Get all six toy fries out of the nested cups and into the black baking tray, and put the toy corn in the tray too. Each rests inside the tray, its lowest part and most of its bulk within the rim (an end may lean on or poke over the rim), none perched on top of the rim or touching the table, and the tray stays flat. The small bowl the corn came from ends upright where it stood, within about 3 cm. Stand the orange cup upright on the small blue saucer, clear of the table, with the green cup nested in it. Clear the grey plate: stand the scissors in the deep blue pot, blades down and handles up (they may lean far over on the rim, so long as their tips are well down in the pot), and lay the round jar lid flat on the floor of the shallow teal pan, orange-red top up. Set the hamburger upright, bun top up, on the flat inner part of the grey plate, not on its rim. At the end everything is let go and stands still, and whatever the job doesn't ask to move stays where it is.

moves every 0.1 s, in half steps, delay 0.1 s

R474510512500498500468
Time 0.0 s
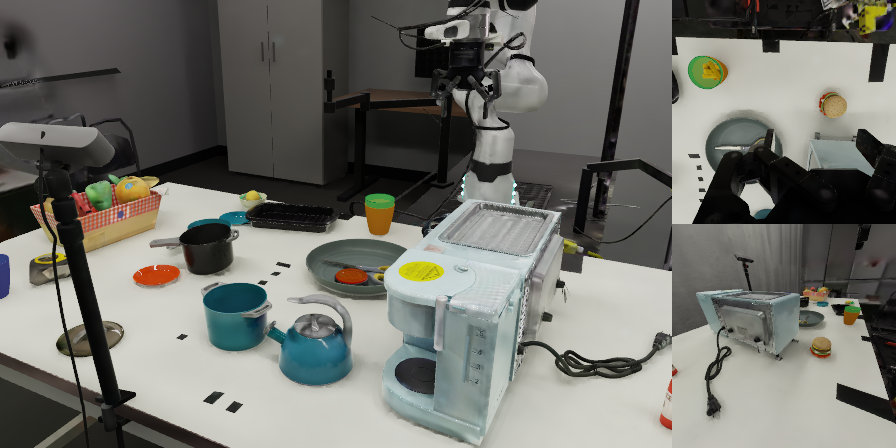C520 R578556562504600499590496457088e631472667

R448520523500496500468
R424530533500496500471
R430528531500496500481
R426532531500496502490
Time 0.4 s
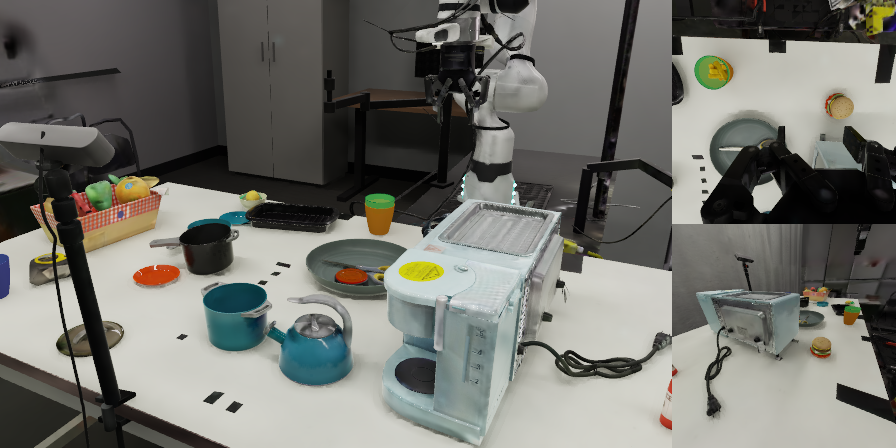C520 R571559566505600500590495457056e630471666

R422532531500494502500
R414536535500492502500
R428528531500494502500
R426530531500494502500
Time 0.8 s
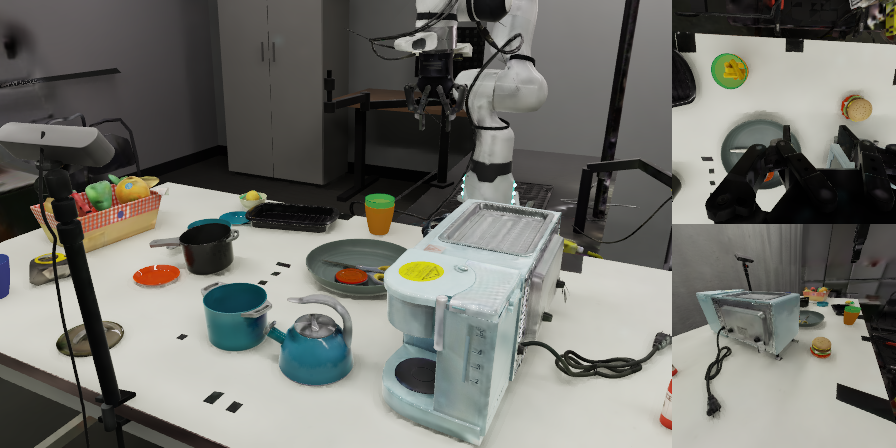C520 R560564570505600500591495459055e628470663

R424530531500494502500
R414532535500492504500
R428526529500494502500
R426528531500494502500
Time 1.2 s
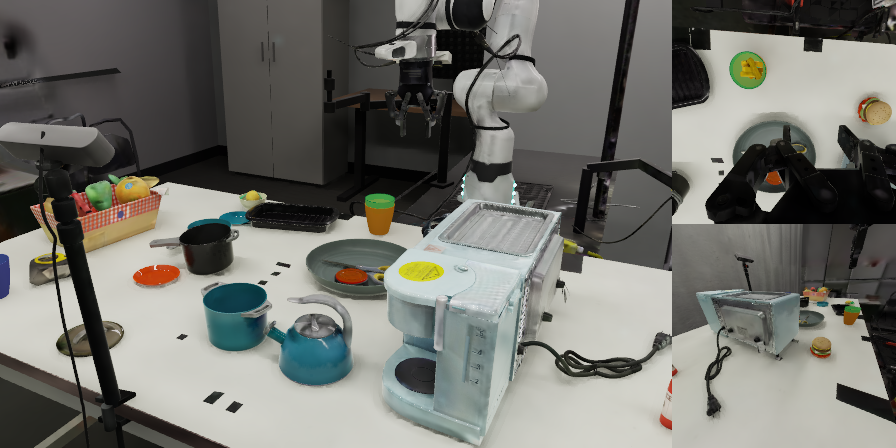C520 R550568575505600500592495461055e625470661

R420528533500492502500
R409528537500492502500
R422522529502494502500
R420522529502494502500
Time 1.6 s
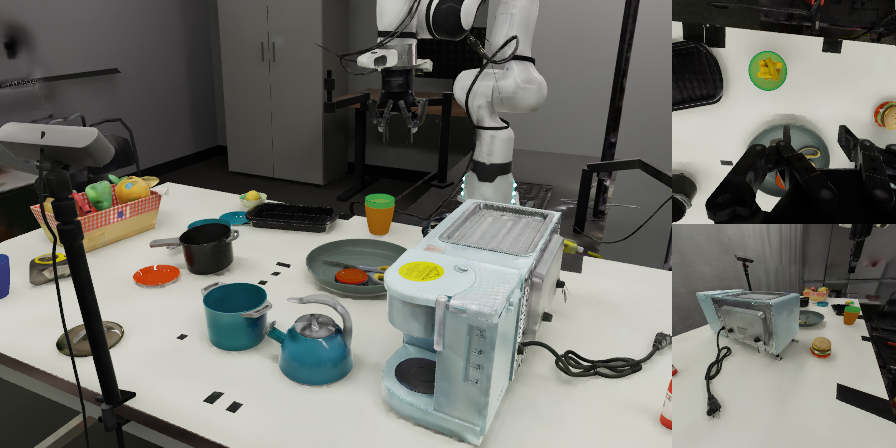C520 R541573580506600499593495463055e621469657

R414522529502492504500
R406526535502492504500
R420522531502494502500
R418522535502492502500
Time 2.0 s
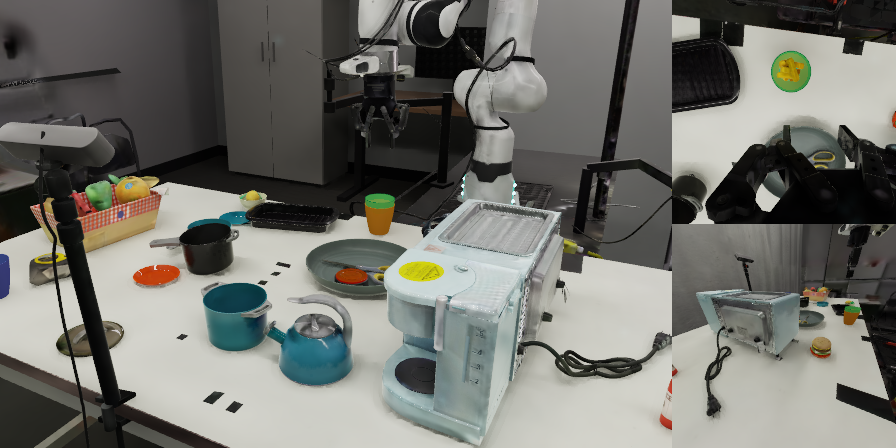C520 R531577585505600499594495465055e617468653

R414524535502492502500
R405526539502492502500
R420522533502494502500
R420524533502492502500
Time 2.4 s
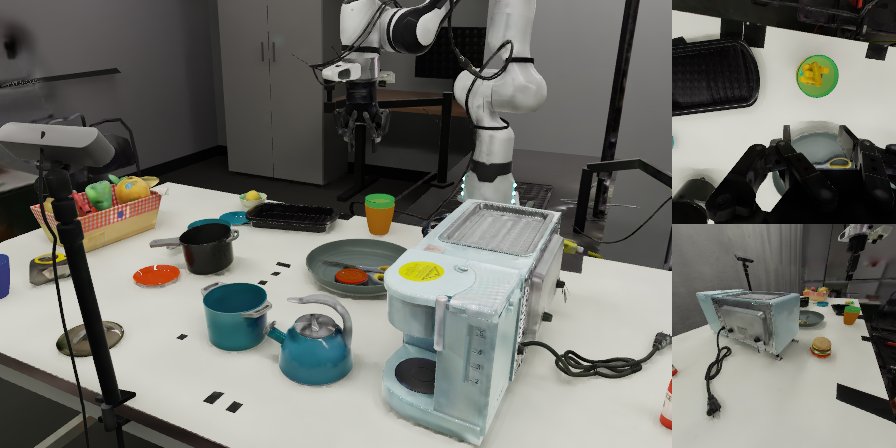C520 R521581591505600500595496468055e612469648

R418524533500492502500
R409526537500492500500
R424520531500494500500
R420522533500494500500
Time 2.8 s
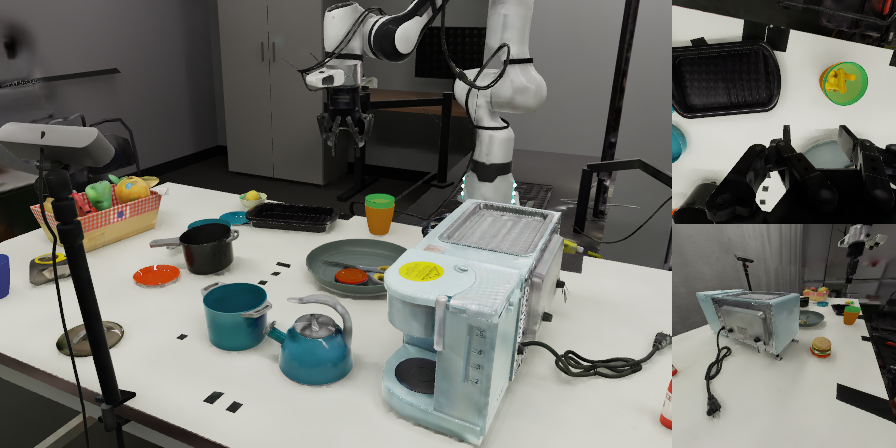C520 R510585597504600502596496472055e606470642

R418524533500492502500
R409528539498490502500
R424522533500492500500
R419524537500492500500
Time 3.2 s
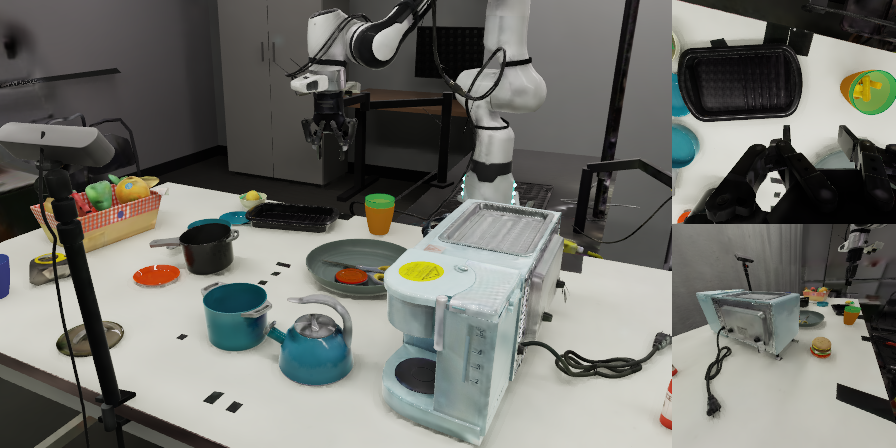C520 R500589603504600502597496475055e599471637

R415524537500492500500
R407528543500492502500
R422524535500492502500
R419524539500492502500
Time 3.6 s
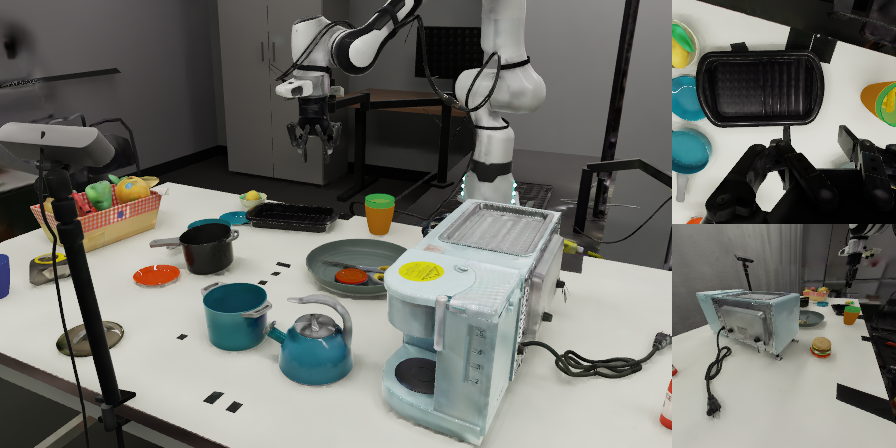C520 R492592608504600502597496478055e593474633

R417526539500492502500
R409526545500490502500
R421522539500492502500
R419524541500492500500
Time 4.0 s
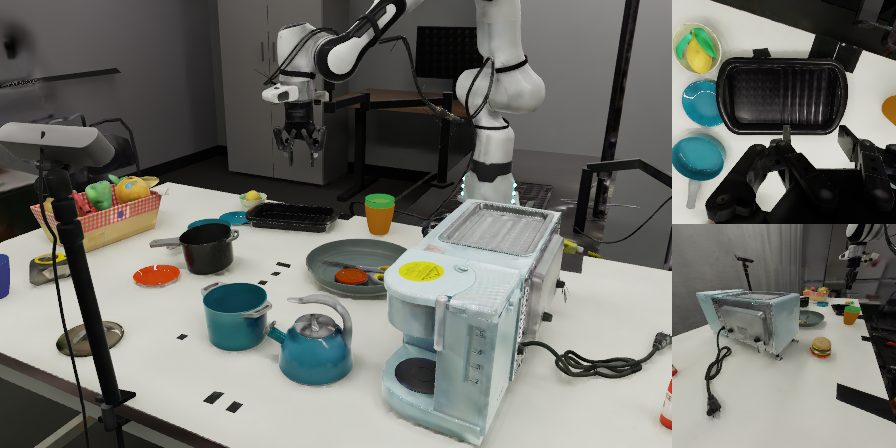C520 R482596614504600502598497482055e586478629

R415526541500490500500
R411528543500490500500
R423524537500492500500
R432524531500492498500
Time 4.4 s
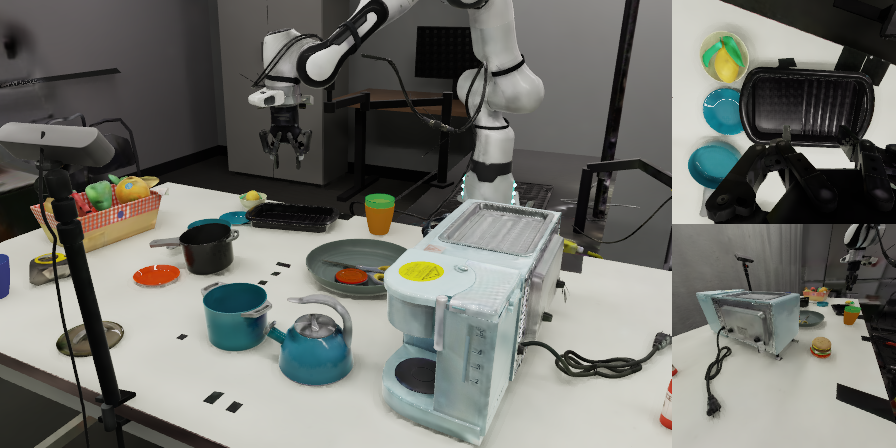C520 R472600621503600503599498485055e579482626

R442520523500492498500
R448516517498492498500
R456512513498494498500
R462508511496494496500
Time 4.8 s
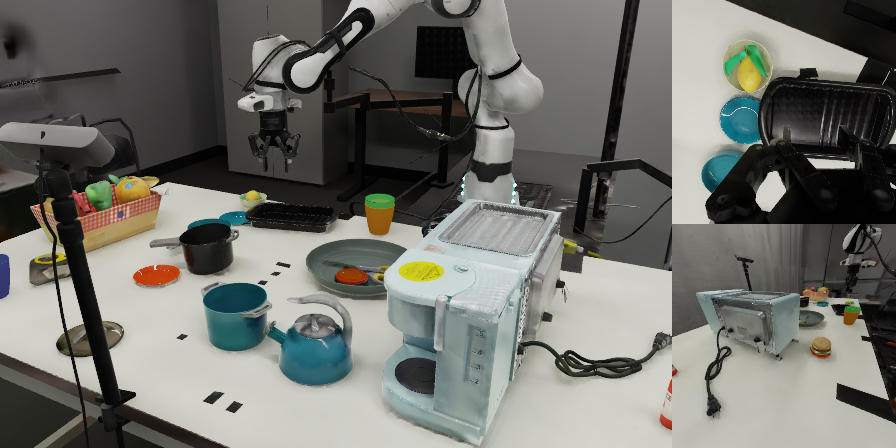C520 R465603626502600504599499488055e573487624

R468506508496496496500
R472506506496496496500
R476504506
R478506504496496496500
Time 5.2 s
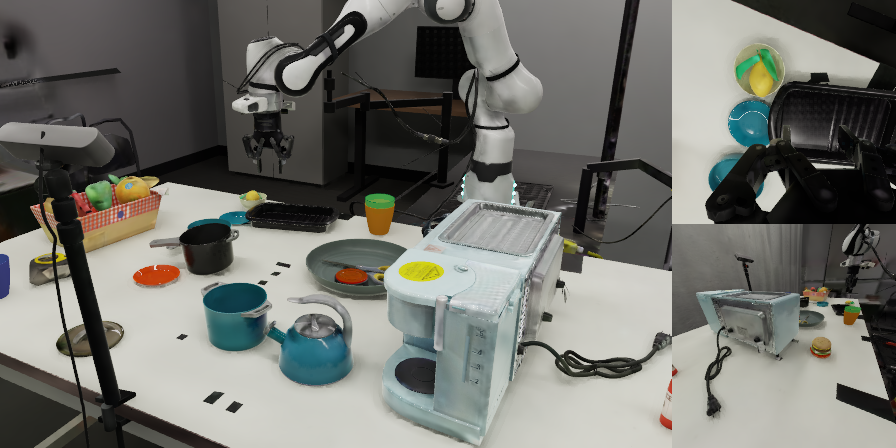C520 R461604628502600504599499489055e570489624

R478504504496496496500
R482504502
R486502500
R490500496
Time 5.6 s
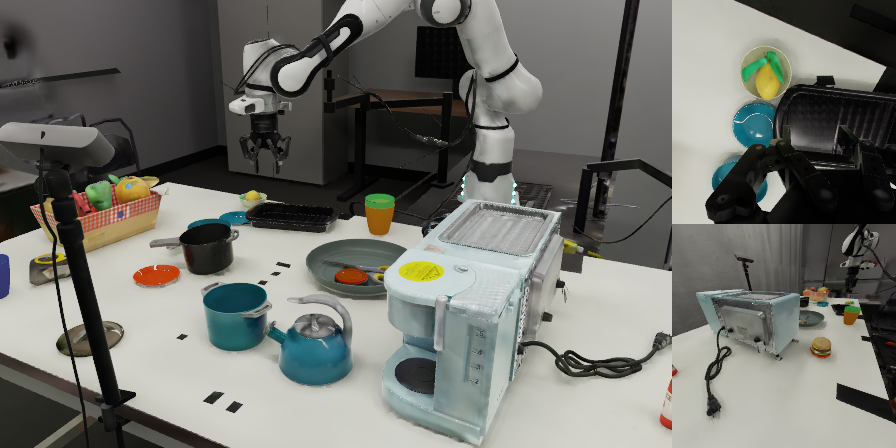C520 R459605629502600504599499490055e568491624

R494498494
R494498494
R494498496
R496500500
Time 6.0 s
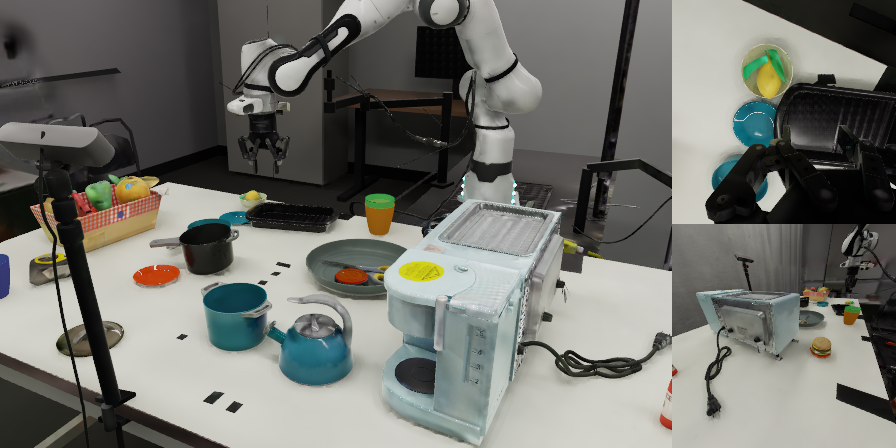C520 R459605628503600503600497491055e567491625

hold
hold
hold
hold
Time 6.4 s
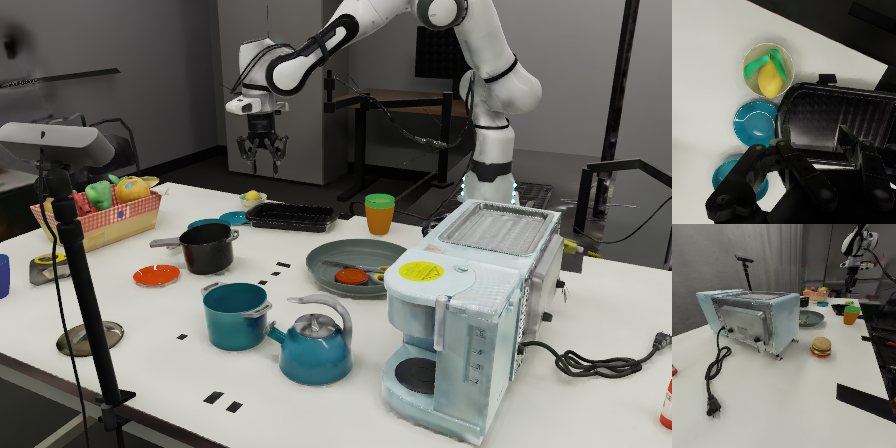C520 R458605628503600502600497491055e566492625

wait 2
R480506520500512500500
R459512541498524500500
R447516553498532500500
R441536559500534500500
R439552555500534500500
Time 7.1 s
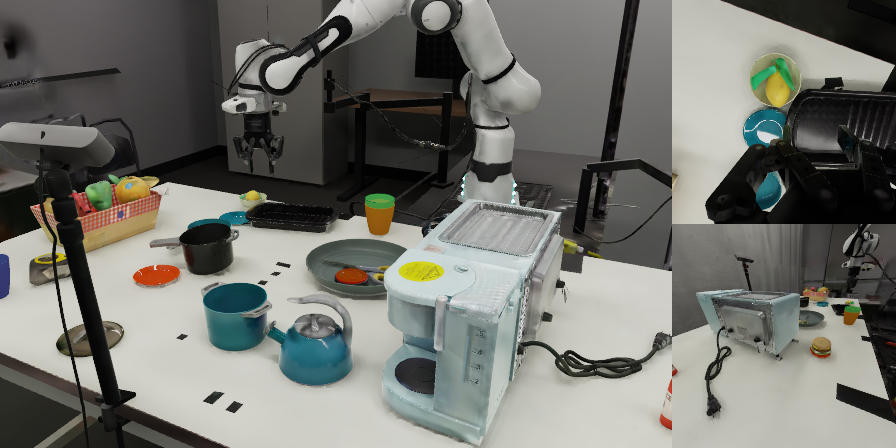C520 R453606635503600500598497480055e562496626

R441562547500534500500
R456548529502524500500
R472550514502516500500
R484546500502510500500
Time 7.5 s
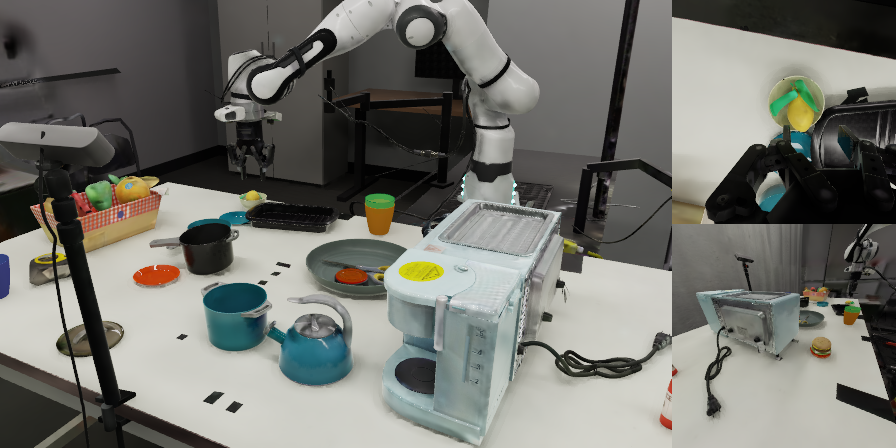C520 R447616641504600499595496469055e555504628

R490544496502508500500
R490540498502508502500
R488534502502506504500
R486528504502506504500
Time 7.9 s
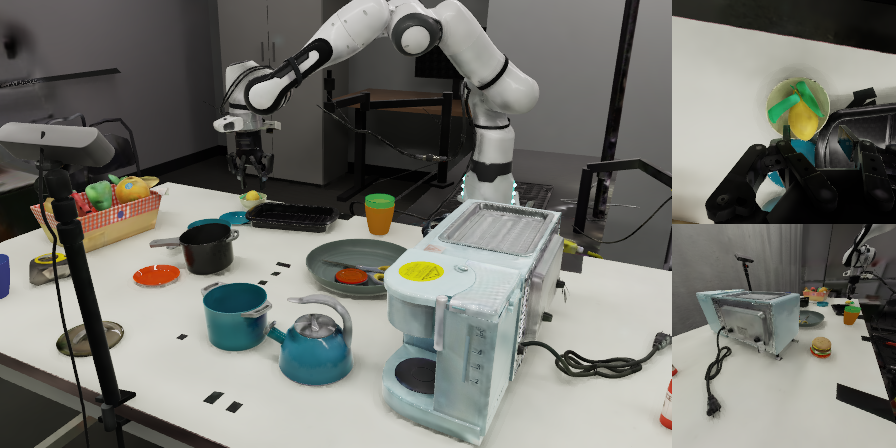C520 R448621640506600498595494468055e553507628

R486524504502506506500
R484522502502506506500
R484522502502506506500
R486522502504506506500
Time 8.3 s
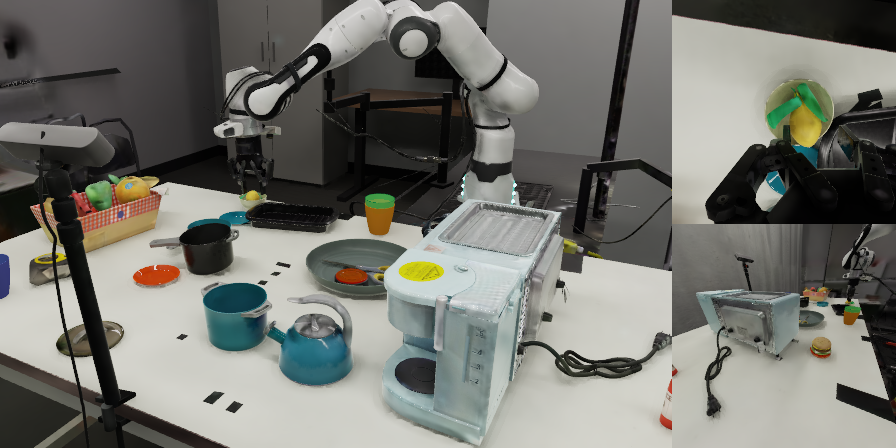C520 R448624640506600498594493467055e552508628

R486518504504506506500
R486512504504504506500
R486506504502504506500
R486502502502504506500
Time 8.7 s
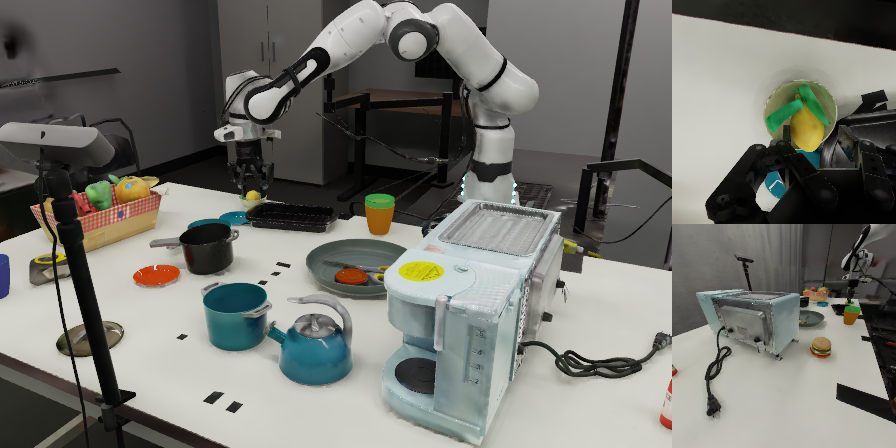C520 R448626640506600498594493467055e551509628

R486502504502504506500
R486502504502504506500
R490502502502504504500
R494502502
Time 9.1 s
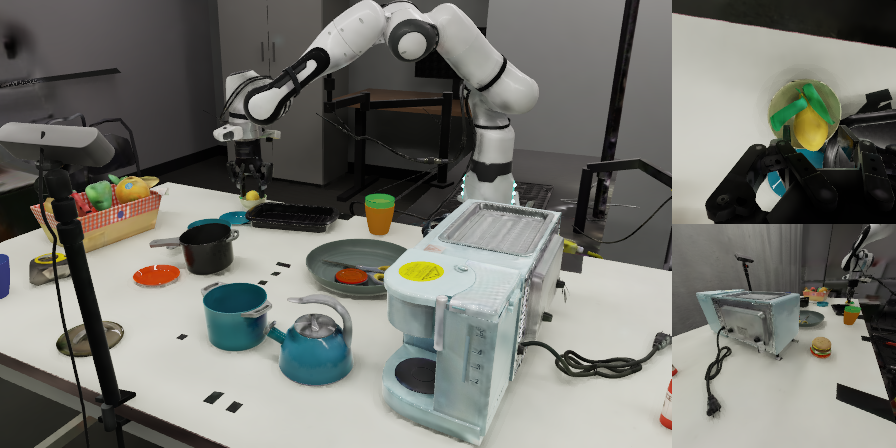C520 R446626641504600499594495466055e551510628

hold
hold
hold
hold
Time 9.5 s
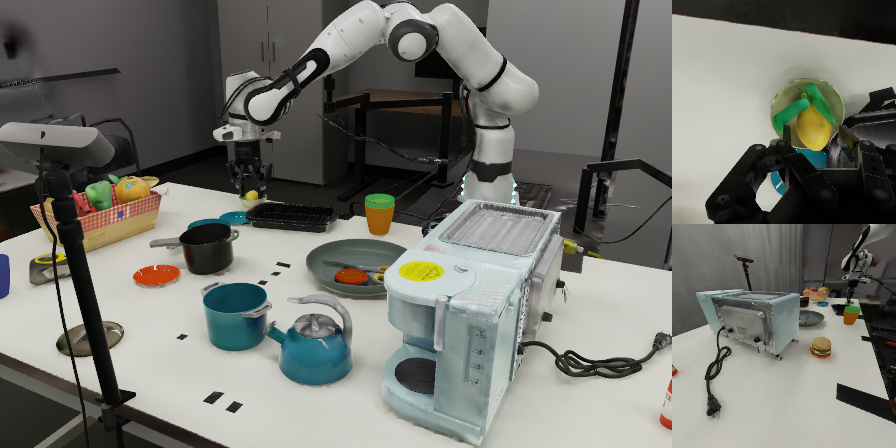C520 R446626641504600499594496465055e551510628

R500500502502500500460
R500500502502500500460
R502500502502500500460
R502500502502500500460
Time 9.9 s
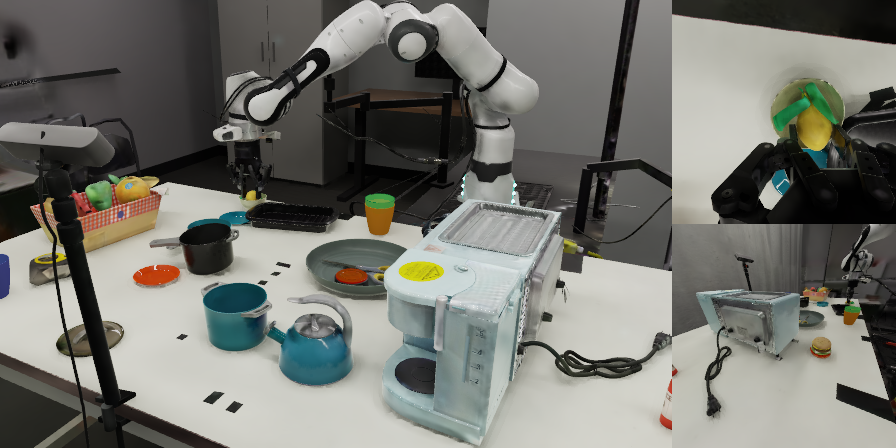C520 R446626641504600499594496465034e551510628

R502500500502500500465
R502500500500500500467
R502500500500500500467
R502500500500500500467
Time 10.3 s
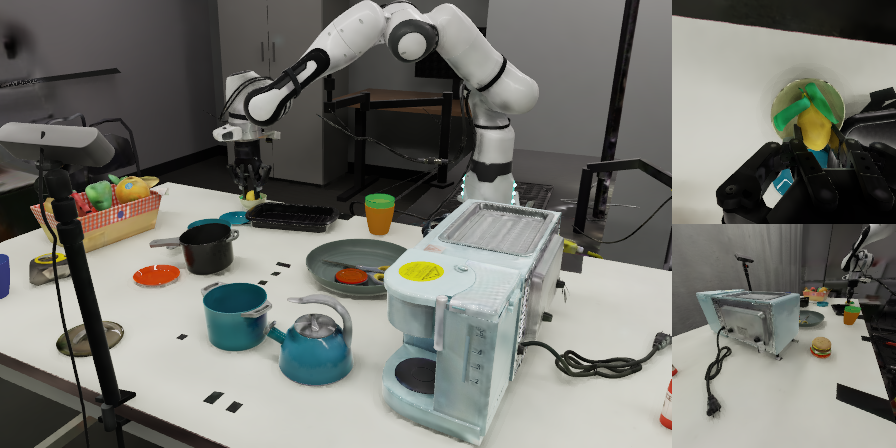C520 R446626641503600499594497465033e551509628

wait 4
R502480500
R502460500
R502438500
R504420498
R524408484498508498490
R544402469498514496490
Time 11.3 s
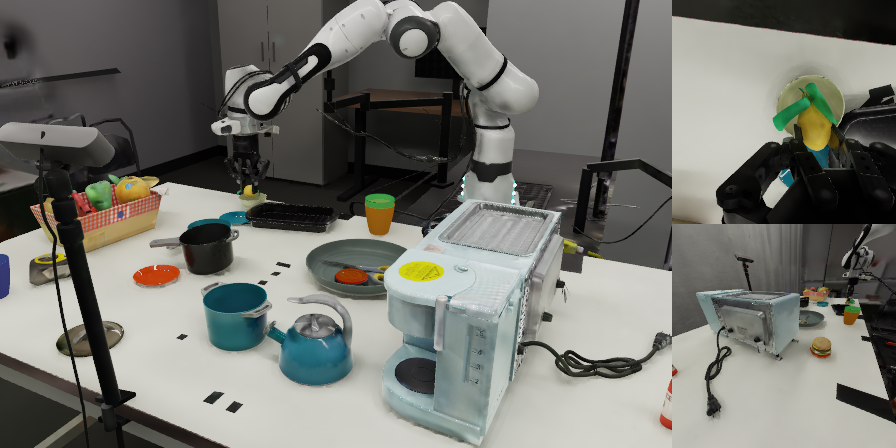C520 R444618640501600500593499464033e554505627

R569430453498520494490
R589462439498524494490
R597490441498524492490
R601504443500524494490
